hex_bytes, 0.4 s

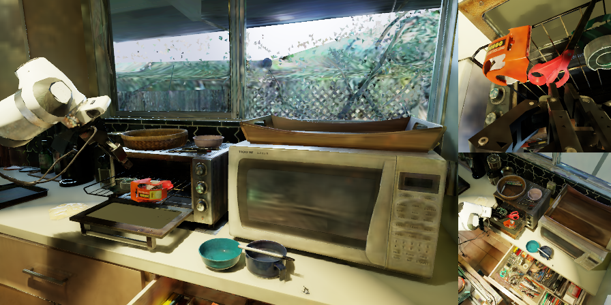R -309 187 824, 45 79 42, -66 -2 75, 14. Camera 436, 0 19 98, 100 1 0

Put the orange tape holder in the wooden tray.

7BE74D82987F7AD868D82
